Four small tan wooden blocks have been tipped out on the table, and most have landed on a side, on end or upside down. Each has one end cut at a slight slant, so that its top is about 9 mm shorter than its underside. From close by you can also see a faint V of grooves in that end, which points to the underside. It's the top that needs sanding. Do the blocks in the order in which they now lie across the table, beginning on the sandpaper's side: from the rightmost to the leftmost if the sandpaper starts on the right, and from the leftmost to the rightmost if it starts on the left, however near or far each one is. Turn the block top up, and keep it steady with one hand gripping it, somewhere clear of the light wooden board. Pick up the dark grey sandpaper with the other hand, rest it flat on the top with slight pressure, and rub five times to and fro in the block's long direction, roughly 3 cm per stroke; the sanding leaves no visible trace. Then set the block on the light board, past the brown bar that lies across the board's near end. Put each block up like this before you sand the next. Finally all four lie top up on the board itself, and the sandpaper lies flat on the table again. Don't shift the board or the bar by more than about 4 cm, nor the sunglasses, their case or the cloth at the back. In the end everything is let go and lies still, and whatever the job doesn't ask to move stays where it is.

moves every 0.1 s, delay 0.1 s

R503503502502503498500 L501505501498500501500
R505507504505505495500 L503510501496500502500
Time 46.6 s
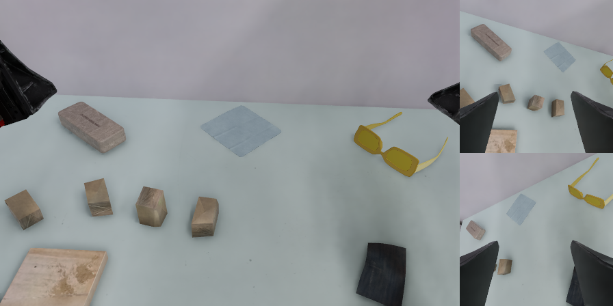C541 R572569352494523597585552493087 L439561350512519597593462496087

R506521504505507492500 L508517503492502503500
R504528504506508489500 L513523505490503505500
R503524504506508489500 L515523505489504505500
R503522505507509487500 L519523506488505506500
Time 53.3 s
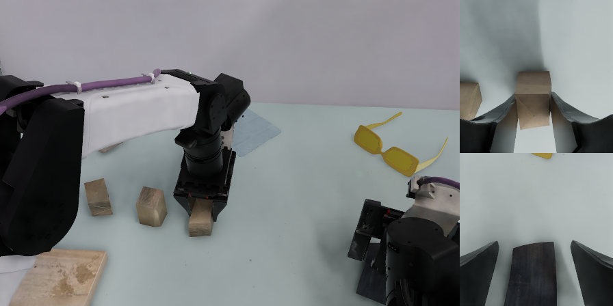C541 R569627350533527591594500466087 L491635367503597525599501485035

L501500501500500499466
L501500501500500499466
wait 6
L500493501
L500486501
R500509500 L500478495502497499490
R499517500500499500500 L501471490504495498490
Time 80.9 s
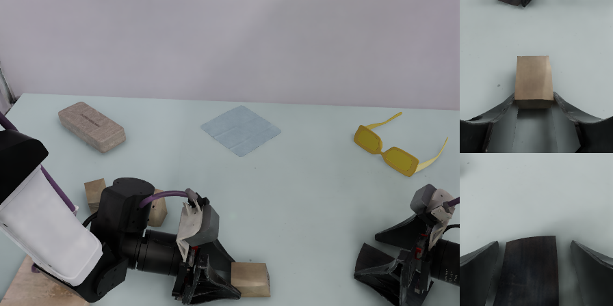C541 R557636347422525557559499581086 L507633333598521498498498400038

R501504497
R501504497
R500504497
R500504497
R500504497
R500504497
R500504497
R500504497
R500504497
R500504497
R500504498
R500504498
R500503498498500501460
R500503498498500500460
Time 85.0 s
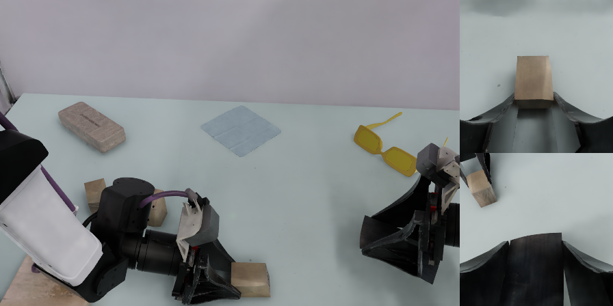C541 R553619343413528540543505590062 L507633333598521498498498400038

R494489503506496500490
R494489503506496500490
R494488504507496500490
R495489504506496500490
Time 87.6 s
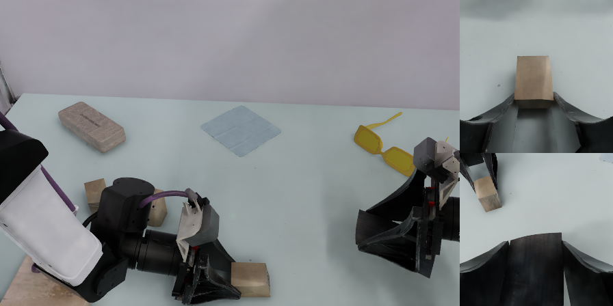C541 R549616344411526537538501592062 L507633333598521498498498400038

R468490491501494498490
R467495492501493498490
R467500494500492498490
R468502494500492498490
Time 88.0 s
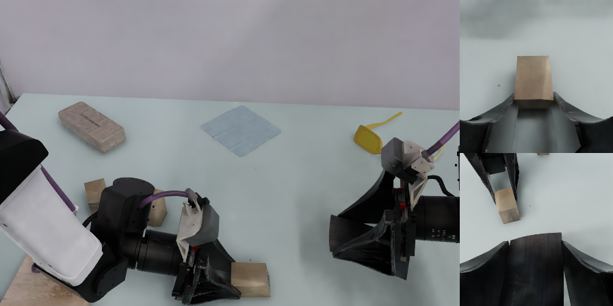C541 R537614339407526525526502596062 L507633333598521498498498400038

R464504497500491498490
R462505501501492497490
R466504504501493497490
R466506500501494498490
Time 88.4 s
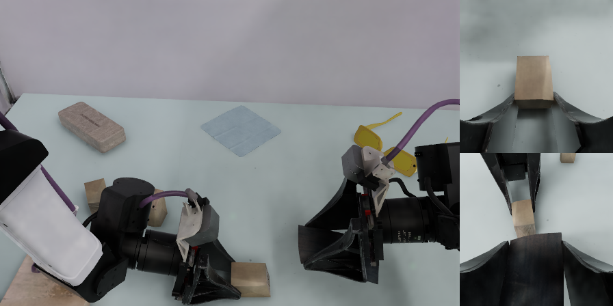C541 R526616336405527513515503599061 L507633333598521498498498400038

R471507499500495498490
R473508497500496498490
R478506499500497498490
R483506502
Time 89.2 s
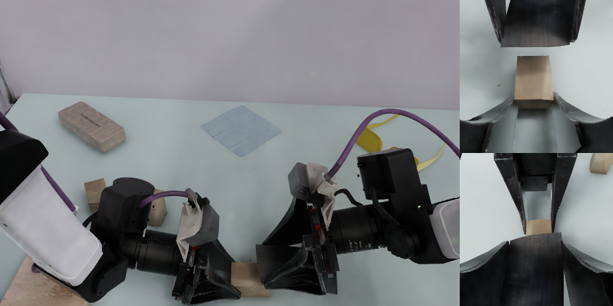C541 R513622332404529501502505600061 L507633333598521498498498400038

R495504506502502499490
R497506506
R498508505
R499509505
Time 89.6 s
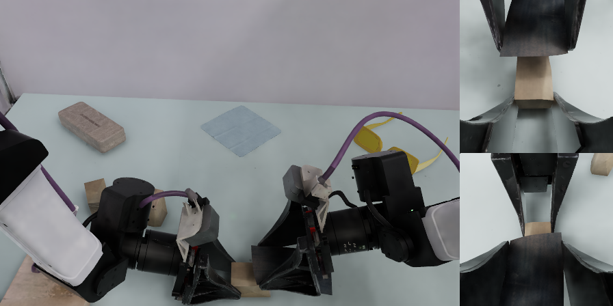C541 R512623332404528500502504600061 L507633333598521498498498400038

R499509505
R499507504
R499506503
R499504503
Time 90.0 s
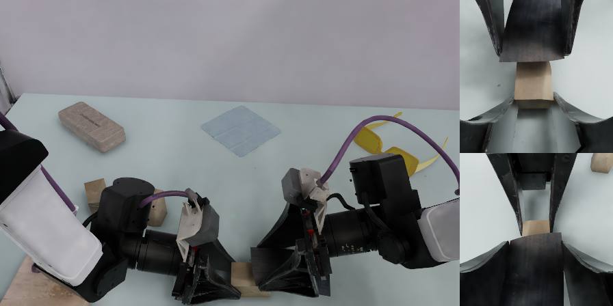C541 R512625333404528500502504600061 L507633333598521498498498400038

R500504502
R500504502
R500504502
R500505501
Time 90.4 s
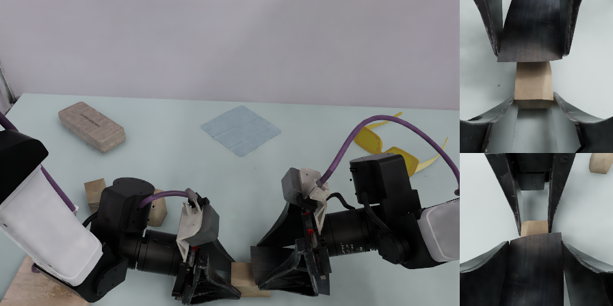C541 R511625333404529501502503600061 L507633333598521498498498400038

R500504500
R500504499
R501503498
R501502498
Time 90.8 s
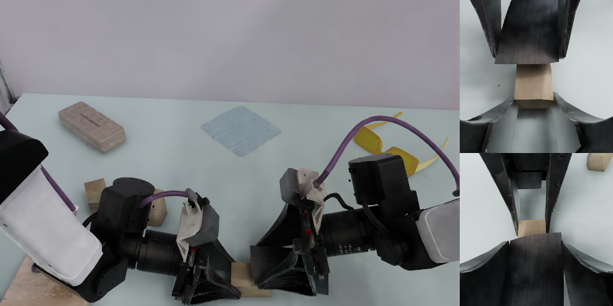C541 R511625334405530503504503600061 L507633333598521498498498400038

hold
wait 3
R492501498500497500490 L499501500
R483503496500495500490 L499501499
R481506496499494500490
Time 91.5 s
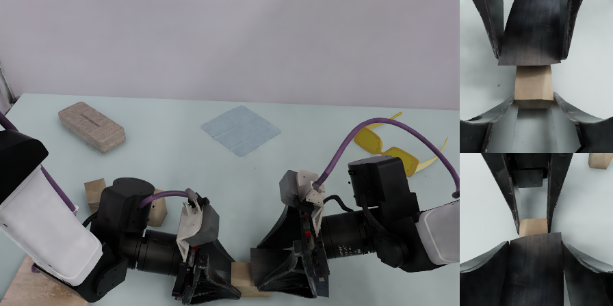C541 R511627332405530502503504600061 L507633333598521498498498400038

R481506501500495500490
R488500509
R491500508501499500490
R499501507501501500490
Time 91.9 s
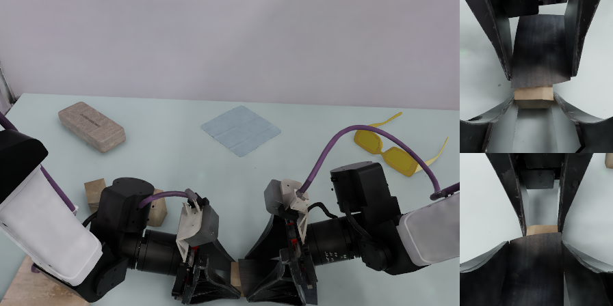C541 R507629331405530496499507600061 L507633333598521498498499400038

R506501507501503499490
R515502507500505499490
R522502507499507498490
R528503506498509498490
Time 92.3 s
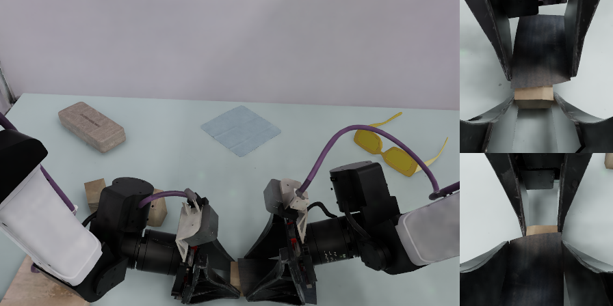C541 R507629331405530496499507600061 L507633333598521498498499400038

R534504506497511497490
R520503504498507497490
R503502502499502498490
R489502501501497498490 L499501498
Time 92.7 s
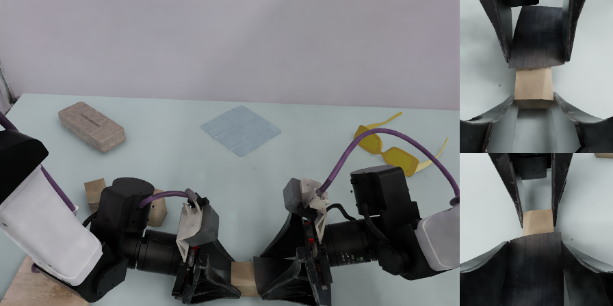C541 R513629332404529502504508600061 L507633333598521498498499400038

R482501501502495498490
R476500502502494499490
R473500501503493499490
R489500502501497499490
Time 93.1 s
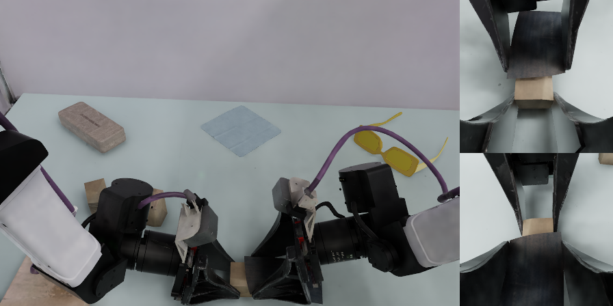C541 R508629332404530498500507600061 L507633333598521498498499400038

R505501503500502498490
R518502504499505498490
R525503504498507498490
R532503503497509497490
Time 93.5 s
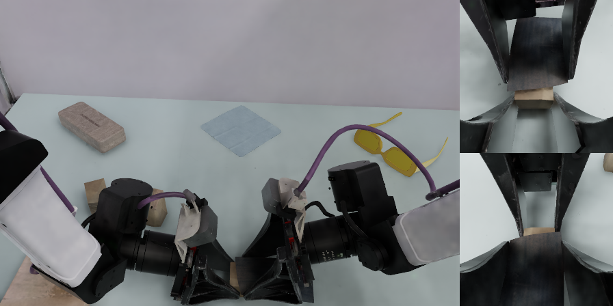C541 R507629331404529497499507600061 L507633333598521498498499400038

R535504504497510497490
R519503503498506497490
R502502501499501497490
R488501500501497498490
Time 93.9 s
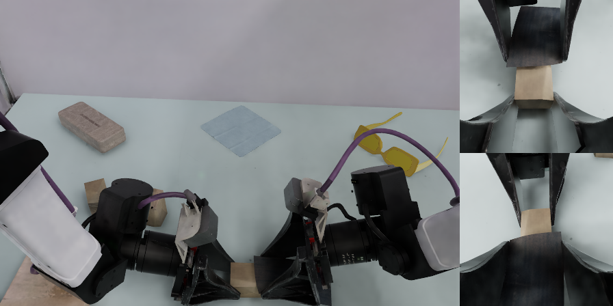C541 R513629332404529502505508600061 L507633333598520498498499400038

R481500501502495498490
R475500501503493499490
R473499501503493499490
R490500502501497499490
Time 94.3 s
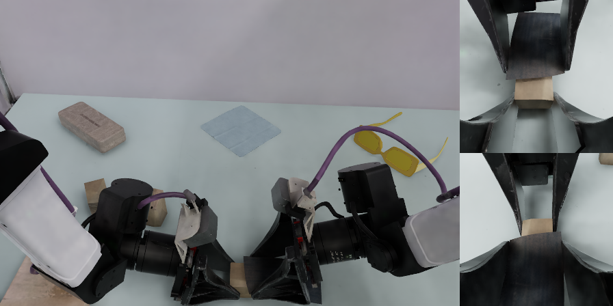C541 R508629332404530498500507600061 L507633333598520498498499400038

R506501503500502498490
R519502504499505498490
R526503503498507498490
R532503503497509497490
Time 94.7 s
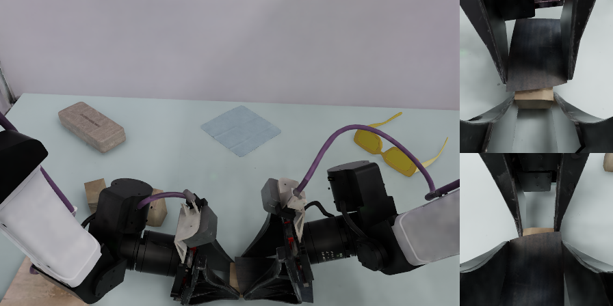C541 R507629331404529497499507600061 L507633333598520498498499400038

R535504504497510497490
R518503503498506497490
R502502501500501497490
R488501500501497498490
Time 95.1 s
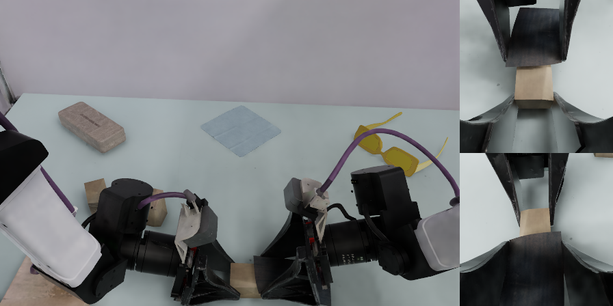C541 R513630332404529502505508600061 L507633333598520498498499400038

R481500500502495498490
R475499501503493499490
R473499500503492499490
R490500502501497499490
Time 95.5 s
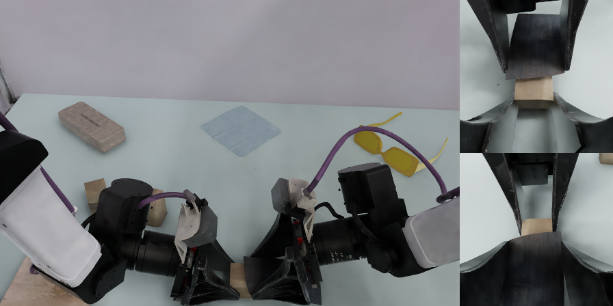C541 R507629332404530497499507600061 L507633333598520497498499400038

R506501504500502498490
R519501504499505498490
R526502503498507498490
R532503503497509497490
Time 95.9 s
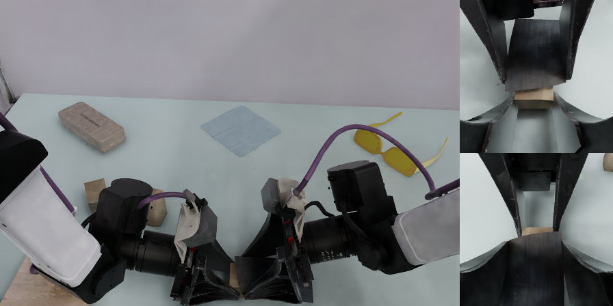C541 R507629332404529497499507600061 L507633333598520497498498400038

R535503503497510497490
R518502502498505497490
R502501500500500498490
R488500500501497498490
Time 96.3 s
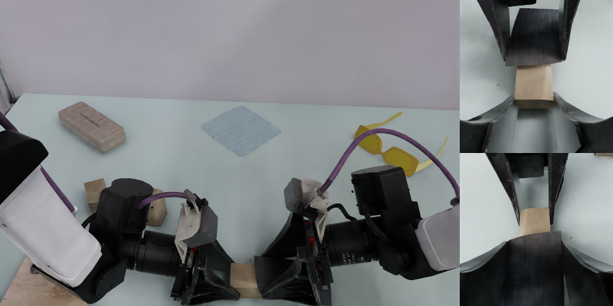C541 R513630332405530502505509600061 L507633333598520497498498400038

R480500500502495499490
R474499501503493499490
R472499501503492499490
R489499502501497499490
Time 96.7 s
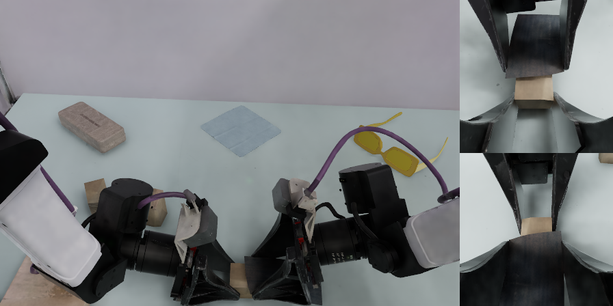C541 R509630332405530499501507600061 L507633333598520497497498400038

R505501503500501499490
R519501503499505498490
R526502502498507498490
R532503502497509498490
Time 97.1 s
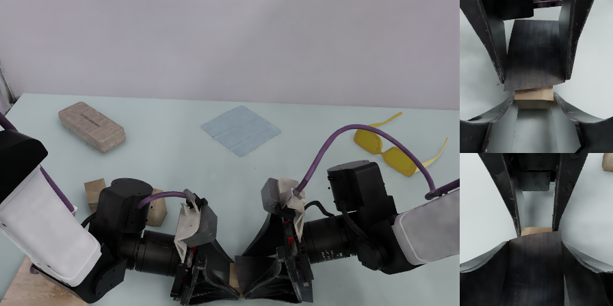C541 R507630332405530497499506600061 L507633333598520497498498400038

R534503503496510497490
R517502502498505497490
R501501501499501498490
R488500500501497498490
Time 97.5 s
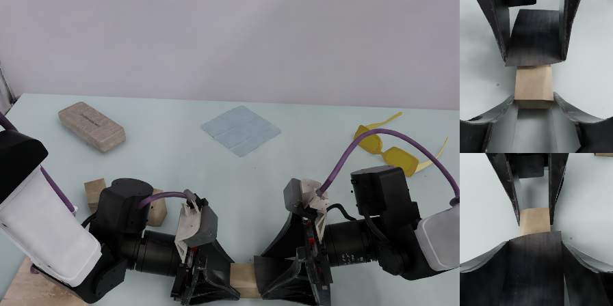C541 R513630332405530502505508600061 L507633333598520497498498400038

R481499500502495499490
R475499501502493499490
R472499501503492499490
R492497503502498499490
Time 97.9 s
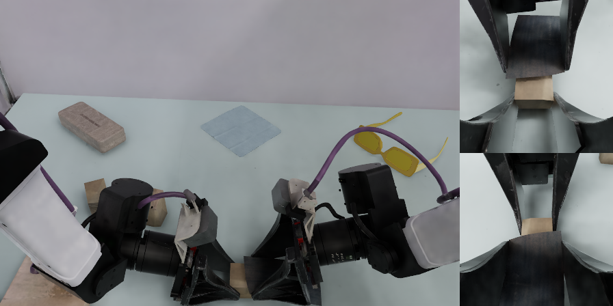C541 R508630332405530498501507600061 L507633333598520497497498400038

R510495502501503499490
R524484502503506500490 L500499500500500500525
R531472500506508501490 L500499500500500500525
R533465503508509502490 L500499500500500500523
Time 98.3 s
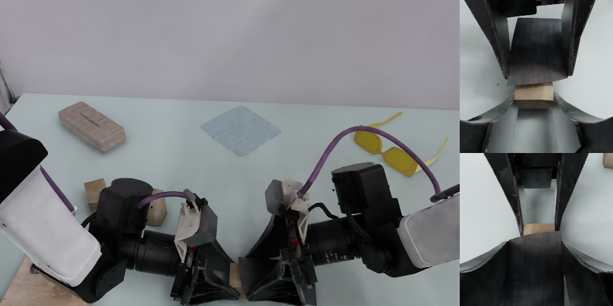C541 R510628330405530500502507600061 L506634333598522498499497400059

R530464509509508502490 L504496501502501504500
R527472511506506502490 L506495501502501509500
R534483514503508501490 L508495502502500514500
R542489514501509500490 L509495501502501516500
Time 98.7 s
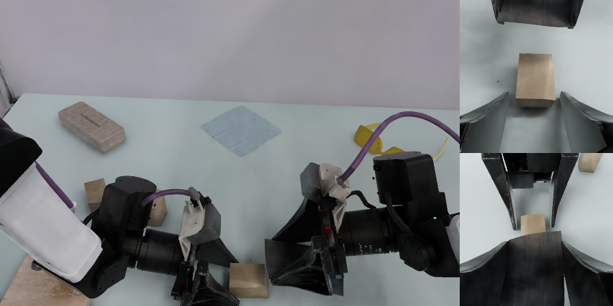C541 R517620333405528509510500600061 L507634333597526498500495400061

R540489511501508501490 L508495500503501514500
R541487510501509502490 L508495500503502514500
R540486509501510503490 L508494501504502515500
R537487507501510503490 L508494500504502514500
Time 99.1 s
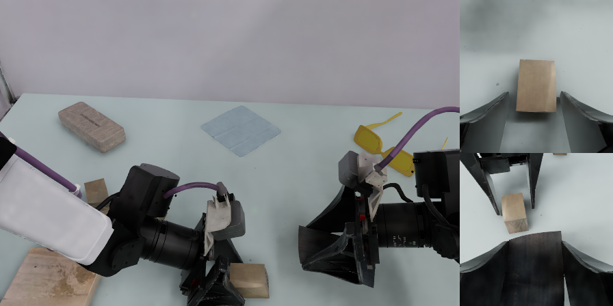C541 R531619339407529523524501597061 L509634334590543499501494400061

R535488508502509503490 L507493500504502513500
R530488506502506503490 L506492500504502511500
R527490506502505502490 L506492500504502509500
R523490504502503502490 L506491500504503507500
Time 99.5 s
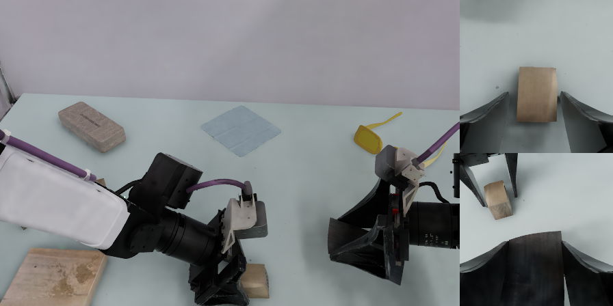C541 R541619342410529532534502594061 L511634333585553499502495400061

R518489503503502502490 L506491500504503505500
R512488502503500502490 L506490500504503503500
R511488503504500502490 L507490500504503503500
R510488503504500502490 L507489500504503503500
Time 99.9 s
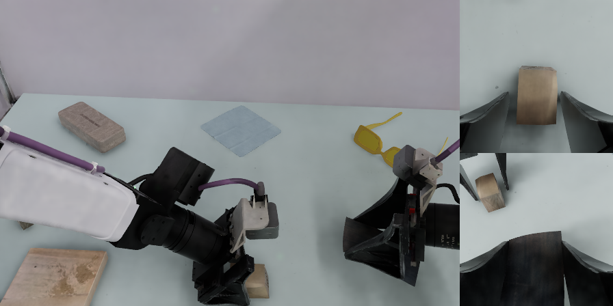C541 R546619342411529536538503592061 L511635333580560499503495400061

R511488504504500502490 L508489501504503504500
R511488504504500502490 L509489501504503504500
R511489504503499502490 L510488502504504504500
R510488505503499502490 L510488503504504502500
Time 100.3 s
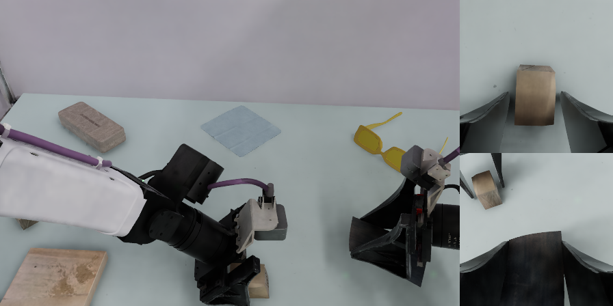C541 R548619343412529538540502592061 L511635333576565499503494400061

R507488505504499502490 L510488504505504500500
R505488505504499502490 L509490504505504498500
R503488504504498502490 L509491503505504497500
R503488504504498502490 L511490504506504496500
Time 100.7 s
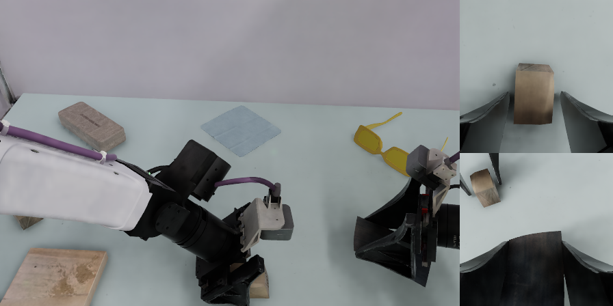C541 R550619343412529539541503591061 L511635333573569499504494400061

R503489504504498502490 L512489505506505496500
R503489504503498502490 L511489505505504496500
R503490504503499502490 L510490506505503496500
R501492503 L506493504503502497500
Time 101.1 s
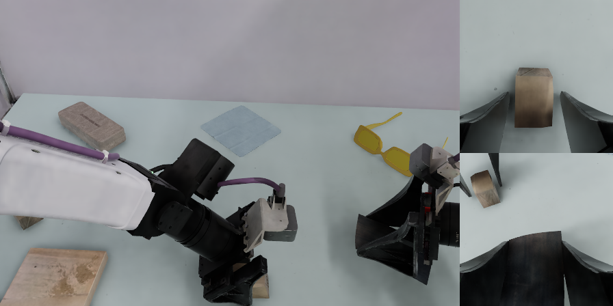C541 R551618344412527538540501592061 L512633333573568499501497400061

R500496500 L504496501501501497500
R499498500 L503497500
L503497500
L502498499
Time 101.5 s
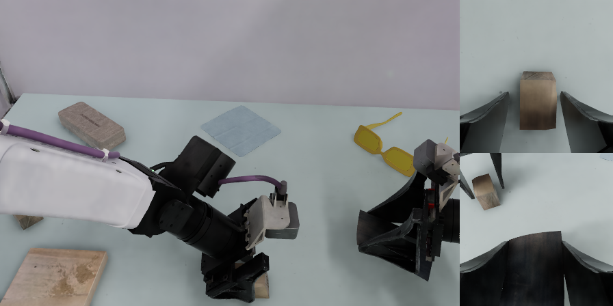C541 R551617344411526538539501592061 L513632334574567500500499400061

hold
hold
hold
hold
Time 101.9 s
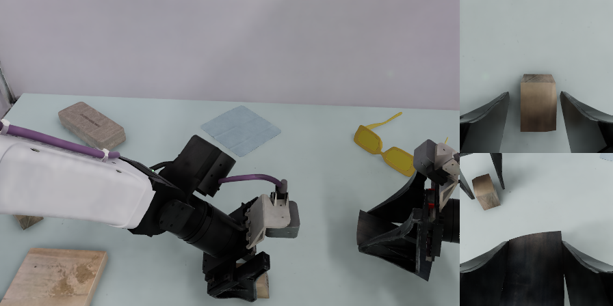C541 R551617344411526538539501592061 L514632334575566499500499400061

hold
hold
hold
hold
hold
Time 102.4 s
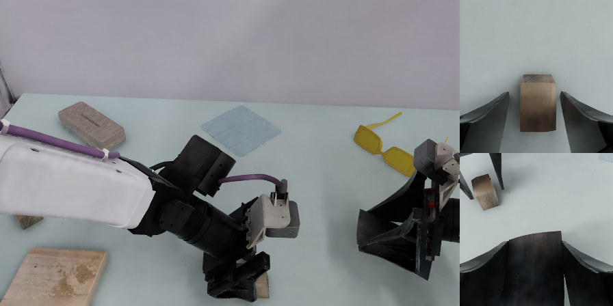C541 R551617344411526538539500592061 L514632334575566499500499400061

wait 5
L499501498500501501500
L499501496
L499501496
L499501497
L499501497
L499501497
L499501497
L498501497
L498501498500501501460
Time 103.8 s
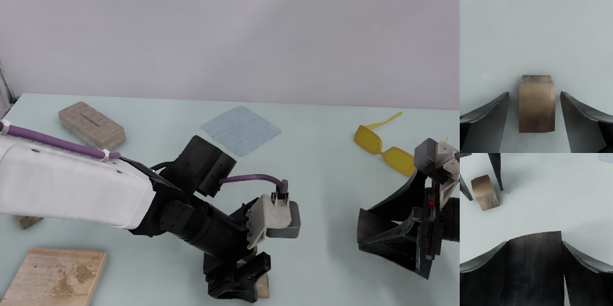C541 R551616344411526538540500592061 L514632333575566499500498400061

L498501498500501501460
L498500499500501500460
L499500500501501500463
L499500500501501500463
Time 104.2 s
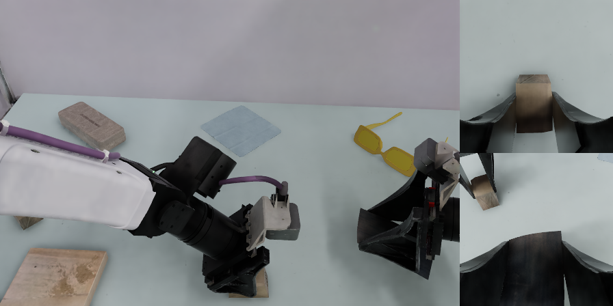C541 R551616344411526538540500592061 L514632333575566498499498400038

L500500500500500500463
L499493502500498500490
L499486503499496500490
L496479505500491500490
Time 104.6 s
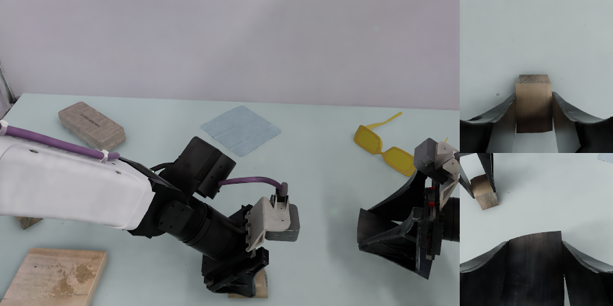C541 R551616344411526538540500592061 L513632332575567498498498400038

L494474508501485499490
L482478510501478499490
L470487508499473500490
L461494510499471500490
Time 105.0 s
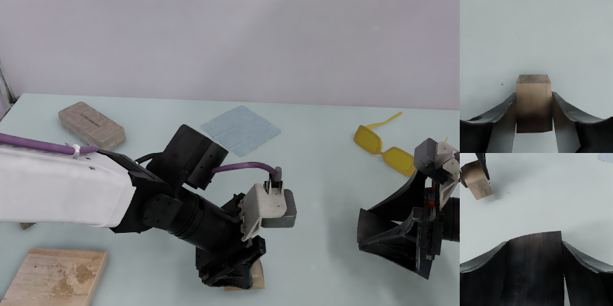C541 R551616344411526538540500592061 L510625332575566505508499400038

L456495516500471500490
L460494521501473499490
L459493523502474499490
L459493521502475499490
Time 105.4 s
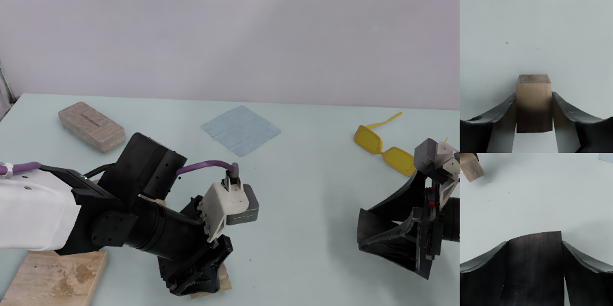C541 R551616344411526538540500592061 L497624331571568520530497405038

L460494518502477499490
L458494518502476499490
L456494517502475499490
L458495516502477499490
